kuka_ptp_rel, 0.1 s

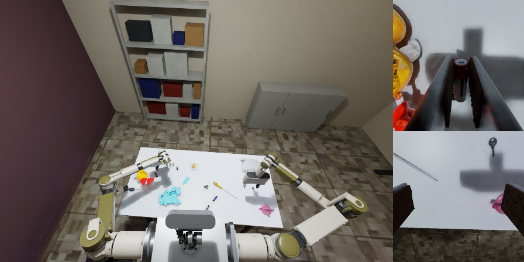R joints -2 24 -108 90 89 43, 382 -412 190, -3 1 -100, -2 -100 -1, 84. L joints 17 69 -76 -61 91 -83, 578 307 74, 11 30 -95, 46 -86 -22, 13. Camera -73 -5 1317, 65 -1 -76, 1 -100 2

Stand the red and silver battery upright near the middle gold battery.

L: PTP_REL {A1 3.60, A2 0.52, A3 -4.29, A4 10.38, A5 2.24, A6 -4.65}
L: GRIP(8.5)
